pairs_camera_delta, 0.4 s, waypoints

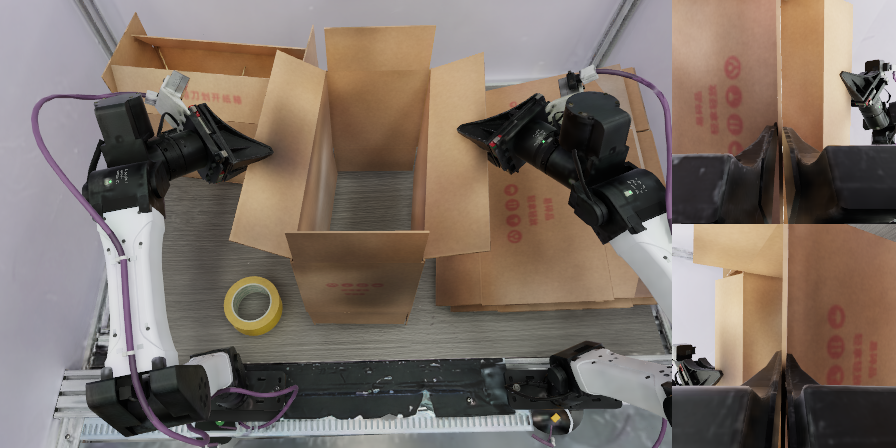R 204 -144 734, -48 -56 68, 51 45 73, 3. L -115 -114 727, 72 -41 56, 42 -38 -82, 3. Camera 963, -5 -47 -88

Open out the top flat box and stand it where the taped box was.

R: position x=-1 y=+2 z=+1 rotation rx=-0.2 ry=+0.0 rz=-0.6 grip=-3 | L: position x=-2 y=+0 z=+2 rotation rx=-0.6 ry=-1.2 rz=-0.9 grip=-3
